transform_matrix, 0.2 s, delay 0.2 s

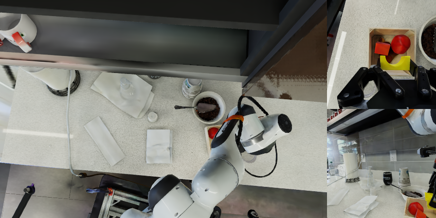R 449 -226 101, -14 32 -94, 91 41 0, 62. Camera 232 20 1462, 19 5 -98, 27 -96 0
matrix: -0.385 0.912 -0.141 0.449 0.856 0.410 0.316 -0.226 0.346 0.001 -0.938 0.101; gripper: 0.062

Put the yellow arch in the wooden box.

matrix: -0.384 0.913 -0.138 0.453 0.858 0.408 0.311 -0.230 0.341 0.001 -0.940 0.085; gripper: 0.022
